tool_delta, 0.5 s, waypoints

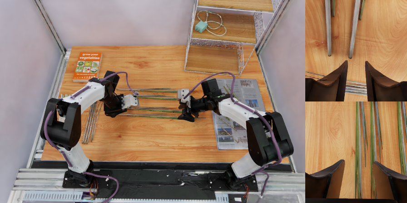R 111 882 455, -83 55 10, 8 -6 99, 46. L -203 922 475, 22 97 4, 10 2 -99, 23. Camera 960, -2 86 50, 100 2 0

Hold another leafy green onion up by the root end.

R519505504501507495501 L519488507498505515501
